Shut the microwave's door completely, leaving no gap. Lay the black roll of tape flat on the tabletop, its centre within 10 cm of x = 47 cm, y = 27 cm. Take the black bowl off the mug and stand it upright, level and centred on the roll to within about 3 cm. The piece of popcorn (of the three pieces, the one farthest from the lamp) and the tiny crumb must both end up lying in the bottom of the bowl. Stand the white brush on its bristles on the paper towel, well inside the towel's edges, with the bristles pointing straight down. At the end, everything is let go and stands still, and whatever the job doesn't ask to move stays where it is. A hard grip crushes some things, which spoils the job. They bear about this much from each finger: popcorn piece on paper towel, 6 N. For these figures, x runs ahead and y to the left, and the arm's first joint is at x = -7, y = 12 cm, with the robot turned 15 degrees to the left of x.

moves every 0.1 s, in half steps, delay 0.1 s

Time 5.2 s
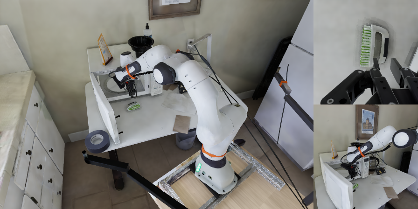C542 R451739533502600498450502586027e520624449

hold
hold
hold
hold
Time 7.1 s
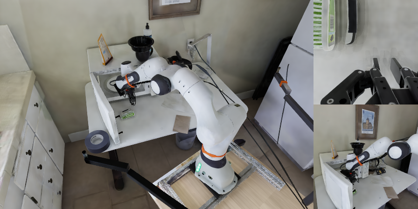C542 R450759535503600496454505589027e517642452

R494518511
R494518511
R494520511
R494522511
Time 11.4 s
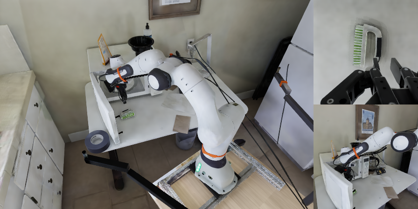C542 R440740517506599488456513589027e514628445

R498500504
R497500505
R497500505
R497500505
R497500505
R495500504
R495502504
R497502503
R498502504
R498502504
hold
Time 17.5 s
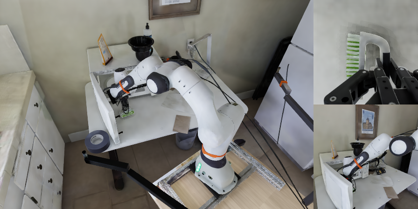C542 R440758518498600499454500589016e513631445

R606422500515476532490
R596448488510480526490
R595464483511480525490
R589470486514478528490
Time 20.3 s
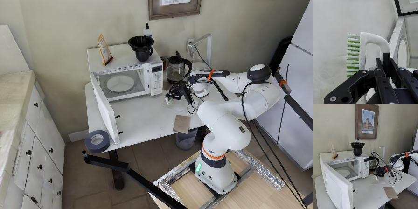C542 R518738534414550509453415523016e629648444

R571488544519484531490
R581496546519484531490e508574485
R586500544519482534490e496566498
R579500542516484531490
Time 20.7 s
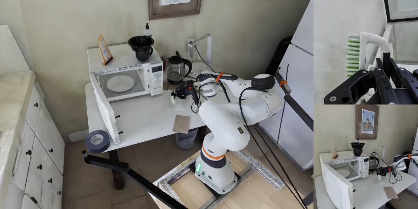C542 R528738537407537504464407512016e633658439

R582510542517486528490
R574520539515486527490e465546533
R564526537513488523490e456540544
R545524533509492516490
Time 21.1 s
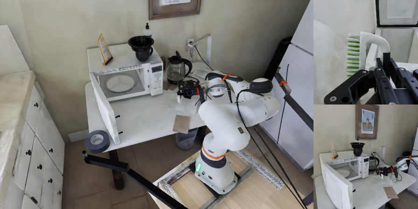C542 R539738540403523498477403501016e632664440

R531528529505494509490
R520528523502496506490e462506539
R519530515501498504490e464500537
R519526513
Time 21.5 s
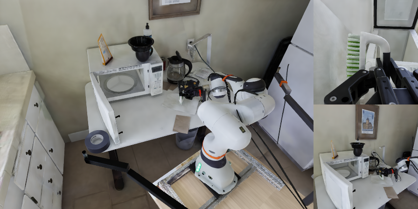C542 R542743542402518496482402498016e627667444

R521522508
R521514508
R521512506e476480527
R520514504e473480529
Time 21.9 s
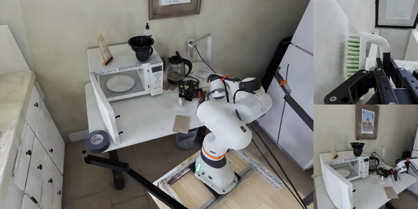C542 R542747543401517497483401497016e624668448

R518518503
R517510504
R517502504
R518496503e485482516
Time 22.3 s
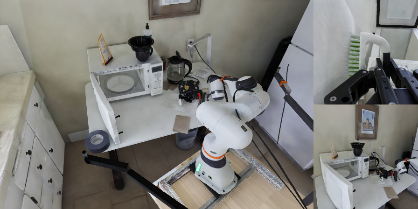C542 R542750543401517497483401497016e622667450

R520496501e488482513
R517496501
R510496502
hold
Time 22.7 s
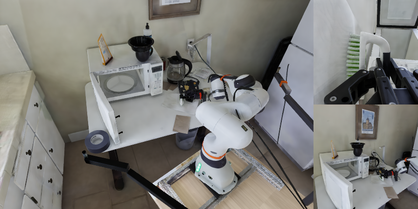C542 R544749544402517496483402497016e621665451

R497502497
R496504495
R497504497
hold
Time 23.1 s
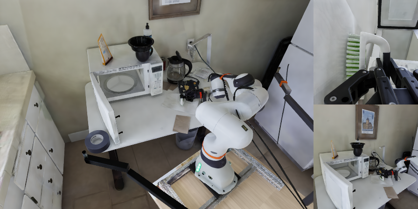C542 R545749544402519495482402497016e620664452

hold
hold
hold
R497500500500500503522
R497500500500500503522
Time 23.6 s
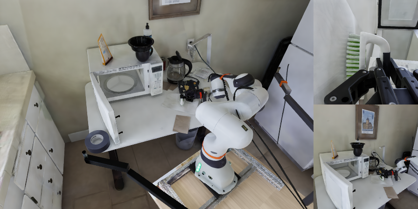C542 R545749544402519495482402497016e620664452

R498500501500500503522
R500500503500500503512
hold
R501500504
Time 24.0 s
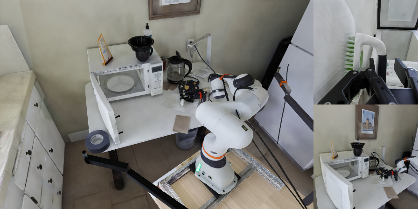C542 R544749543402518494482402498038e620665452

R501500504
hold
hold
hold
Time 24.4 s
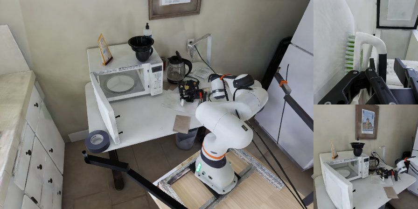C542 R544749544402517495483401498038e620665452

hold
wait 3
R524500500
R547498502
R571494502
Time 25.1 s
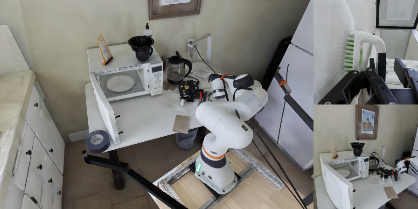C542 R545749544401516495484401497038e620666452

R585492500e504484499
R572456498e514450495
R553416496
R509380486502496487500
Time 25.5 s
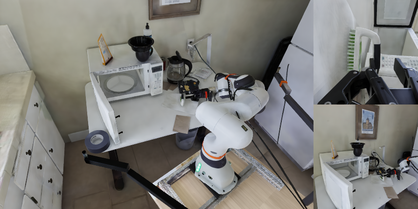C542 R557744545401514496486401497038e622662450

R475362469504492478500
R445382450506490471500
R428414436505490463500
R423444427504490462500e486328475
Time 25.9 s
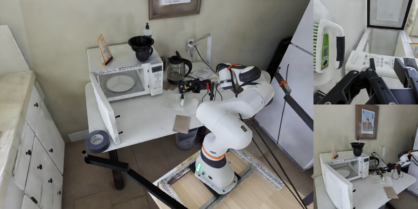C542 R553727545402520493481402491038e624649449

R441470432502494469500
R445476434502496469500
R446476438505496469500
R439470439508496466500
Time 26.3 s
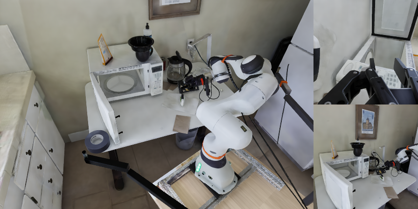C542 R542719539406532489470406487038e622633447

R452476446507496472500
R451474444508496469462
R450474443508496466462
R443470441509496465466
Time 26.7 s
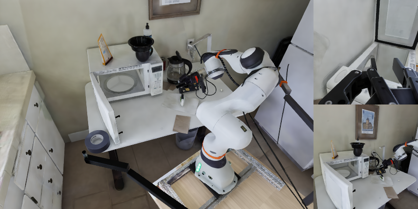C542 R532714534410541486461410481029e618621446

R455476449506498468476
R455476449506498468486e428390470
R454478447507498465500
R445474447508496464500
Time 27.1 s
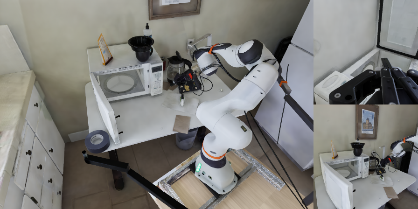C542 R522709528415551485454415475000e612611443

R458480455508498466500
R458480455509498465500
R458478455511498464500
R451476453510498462500
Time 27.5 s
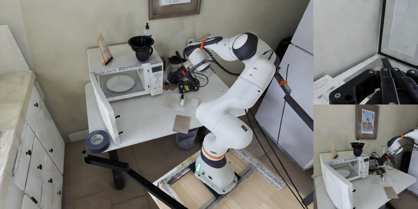C542 R512703523422560483446422469000e603600441

R462482459508500466500
R462482459509500465500
R459480459512500465500
R452474457514500464500
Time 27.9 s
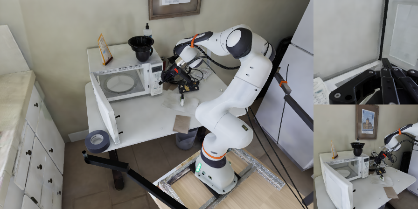C542 R502698517430569482440429463000e593592437

R464482465512502468500
R464482465513500467500
R461482465513500467500
R454476463515500466500
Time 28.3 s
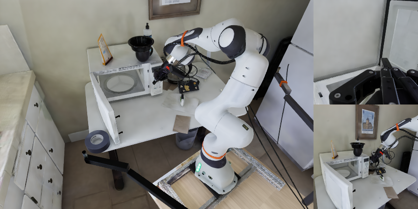C542 R492693511439577483434438458000e583585431

R466484471513500470500e409456436
R466484471515500466500
R464482471515500466500
R457476469516498464500
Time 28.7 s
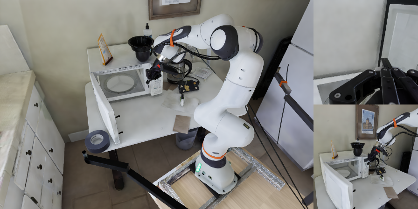C542 R482688506448584484430447453000e573581426

R470480478515498468500
R466478479515498468500
R463476479515498468500
R455472476515496468500
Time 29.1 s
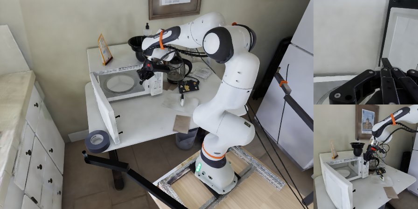C542 R471684499461591488425460447000e565578421

R463476482512498474500
R459476480513498475500
R456476480512498474500
R445474477513496473500
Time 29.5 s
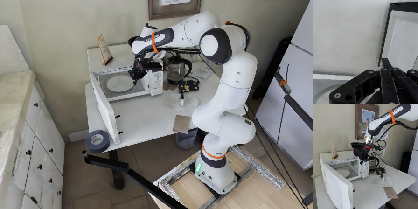C542 R464681494470595490424470443000e561578420

R453478483511496477500
R443480481511496479500
R440482481508496479500
R429484477510496478500
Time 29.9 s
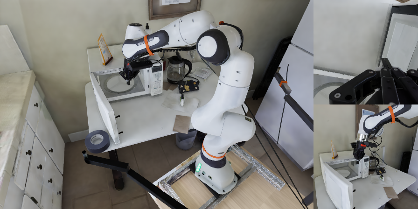C542 R455677489482598495423483438000e557579421

R440488483507498483500
R434490483508496482500
R432490483507496481500
R421488479510496478500
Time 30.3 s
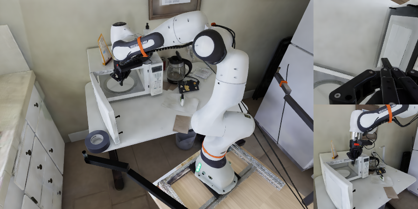C542 R446675484492600499424493435000e552582426

R429492483507498483500
R425496481507496483500
R423498482508496482500
R416498480510496481500
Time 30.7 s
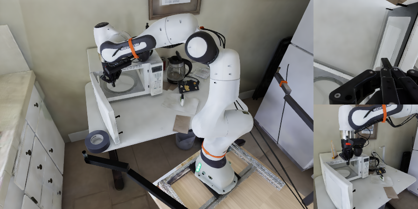C542 R436673478502600502427503432000e544587431

R429500485508498485500
R423510485507498486500
R422520486507498486500
R412526484507498486500
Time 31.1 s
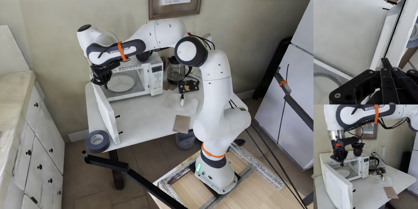C542 R426673474511599506430512430000e533595433

R406540481506498489500
R406552481505500490500
R414556487505500493500
R421564492505502496500e408588477
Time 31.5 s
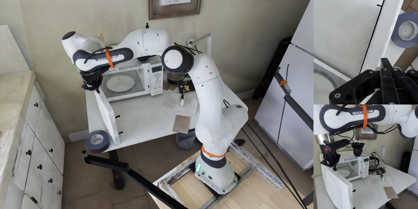C542 R415679469517598508433518428000e519605433

R428566497
R435560499
R452540503
R459532504
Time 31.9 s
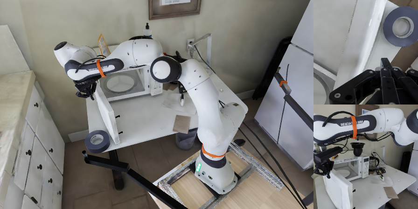C542 R406689466518598508433519428000e509615431

R466526506
R467524505
R470522505
R471518504
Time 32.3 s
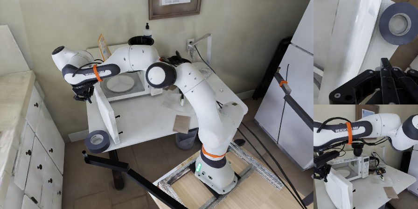C542 R402694466518598508432518429000e505621430

R476516506
R478512506
R478512506
R481512506
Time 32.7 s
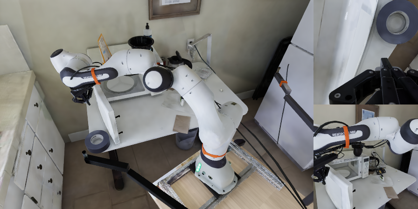C542 R399697465518598508432518429000e502626428

R481508506
R485504508
R489500509506498500500
R492496509506498500500
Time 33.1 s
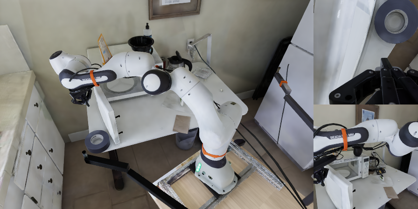C542 R398699464518598507431518430000e500628427

R492494509506498500500
R494494508506498500500
R494496505
R495498504
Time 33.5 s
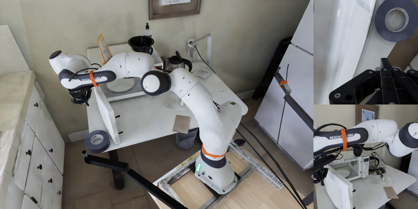C542 R397698465518598509431519430000e500629427

hold
hold
hold
hold
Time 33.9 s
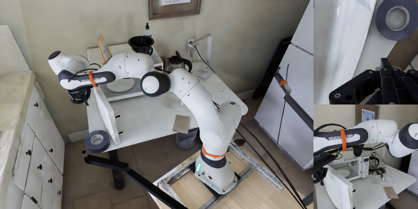C542 R396698466518598510432520429000e499629426

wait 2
R523502511
R544504523
R571506536502500499500
R589502541
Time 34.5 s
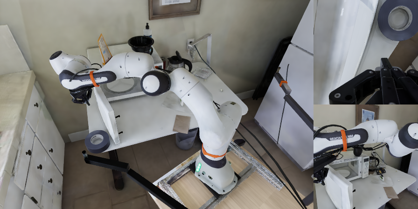C542 R398699468518598510432520430000e501628428

R576496526
R584492517507498499500
R590492512510498499500
R585494505511498498500
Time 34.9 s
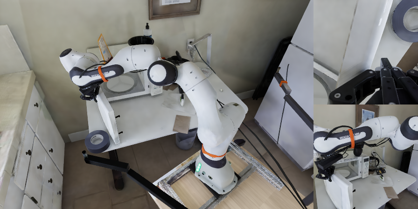C542 R407700476519598511432521429000e509620434

R597496516514500498500
R603498527516500500500
R598500526516502500500
R603500532517502501500e577410485
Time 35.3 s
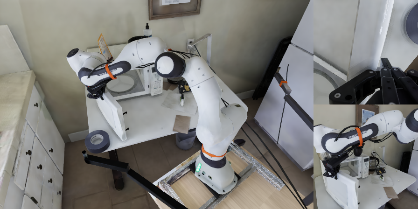C542 R417699480520597516434525429000e517611436

R601498536518500503500e575412479
R593498533518500503500
R594498540520500504500
R595498547520500504500
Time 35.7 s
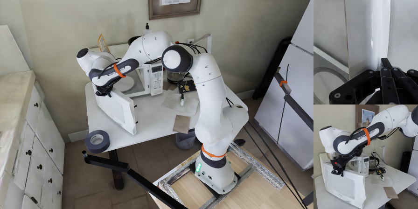C542 R427699488519596523434529431000e525603436

R586498544518500505500
R586498552518502508500
R581498556519500510500
R573498550516500510500
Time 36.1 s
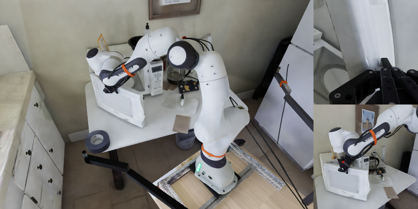C542 R436699497516594530434533432000e531597436

R572498554518500511500
R570498558516500512500
R562500552516500512500
R559500558515500514500
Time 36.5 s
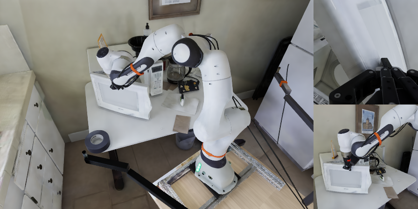C542 R443699508512592538434535434000e536594436

R555500563515500517500
R546500555513500518500
R543500561512500519500
R538500565512500519500
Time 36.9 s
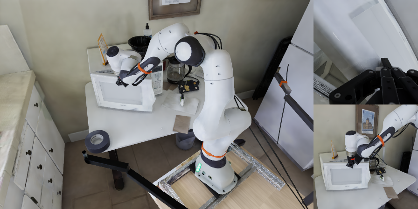C542 R449699520505590544433536435000e540593437

R533500556509500519500
R527502561510498523500
R520504565508496527500
R513508563507496529500
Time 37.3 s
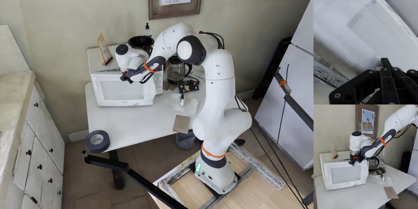C542 R453697533496586550431533436000e544594439

R507512560504496529500e517516525
R498512552501498523500e507520526
R489510545500498516500
R482508540499498511500
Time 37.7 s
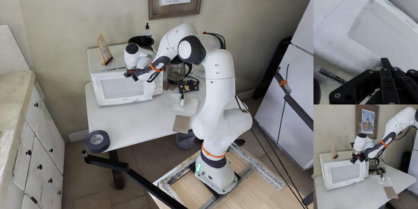C542 R455698542487584552429529436000e546595442

R478506538499498508500
R477502547499500508500
R478500554499500508500
R477500555499500508500
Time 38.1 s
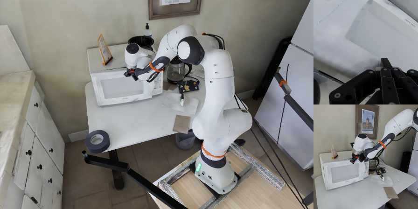C542 R454699545486584552429529435000e545597444

R478500548498502510500
R480500544498502510500
R500500500500500500500
hold
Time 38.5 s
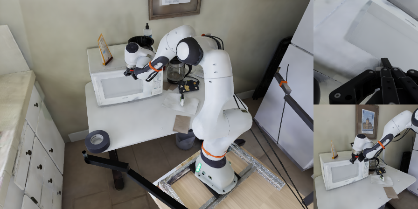C542 R454699547487584552430529435000e545599446

hold
hold
R506502471
R511504443498500501500
R512504441
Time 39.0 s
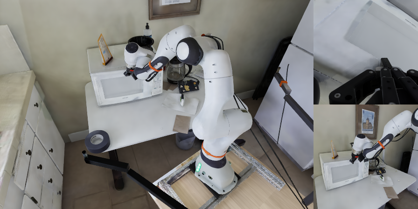C542 R453699547487584552430529435000e545599445

R507508420494502500500
R501510404492504499500
R495514388489504499500
R499512405489504499500
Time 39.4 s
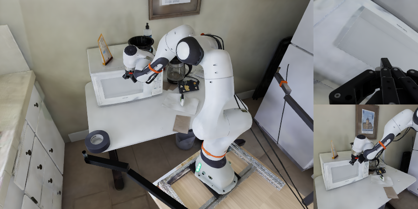C542 R451701539487585550431529433000e544597443

R498516406487506498500
R493520405485508498500
R484526394482508497500
R489520409482508497500
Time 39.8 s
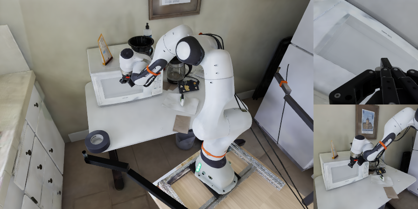C542 R448704529487587547432527432000e543595441

R486522406482508497540
R483524405482508497540
R480528398479508497540
R486526411482506497540
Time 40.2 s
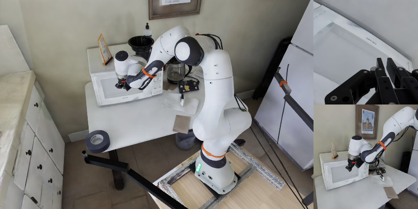C542 R443707518489590541432523430018e541595440

R482528410482506497540
R479532409479508497538
R474538401479508497528
R479532415482508497519e481502490
